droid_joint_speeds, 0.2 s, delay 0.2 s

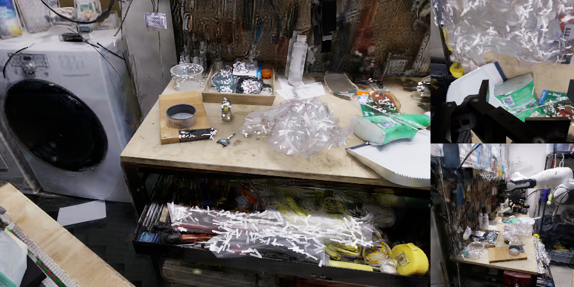R joints -22 40 0 -55 -11 100 40, 691 -332 233, -4 -21 -98, 87 47 -13, 88. Camera 23 -521 451, 64 48 -60, 59 -81 -2

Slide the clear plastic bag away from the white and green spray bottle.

[-0.03, 0.02, 0.04, 0.03, -0.02, -0.03, 0.01, 0.00]
